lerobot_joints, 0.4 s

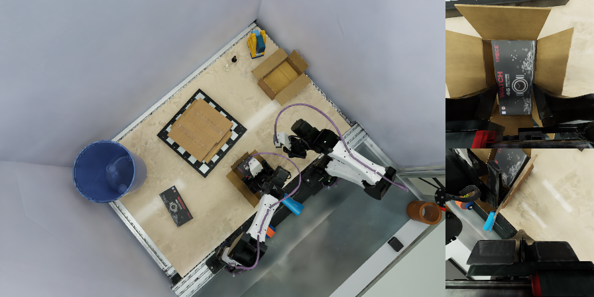R joints 11 60 52 -65 -28 -24, 155 -203 152, 14 51 -85, 66 -69 -30, 0. L joints -72 109 77 -47 -32 -71, 178 -40 66, 55 1 -83, 2 -100 1, 80. Camera 276 84 1353, 8 -7 -99, -66 -75 0
{"right_j1.pos": 10.9, "right_j2.pos": 59.6, "right_j3.pos": 51.6, "right_j4.pos": -65.4, "right_j5.pos": -28.4, "right_j6.pos": -24.3, "right_grip.pos": 0, "left_j1.pos": -72.0, "left_j2.pos": 109.2, "left_j3.pos": 77.3, "left_j4.pos": -46.6, "left_j5.pos": -32.2, "left_j6.pos": -70.6, "left_grip.pos": 93}

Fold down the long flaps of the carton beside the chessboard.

{"right_j1.pos": 10.9, "right_j2.pos": 59.6, "right_j3.pos": 51.6, "right_j4.pos": -65.4, "right_j5.pos": -28.4, "right_j6.pos": -24.3, "right_grip.pos": 0, "left_j1.pos": -71.3, "left_j2.pos": 110.6, "left_j3.pos": 74.4, "left_j4.pos": -44.1, "left_j5.pos": -29.9, "left_j6.pos": -69.9, "left_grip.pos": 83}
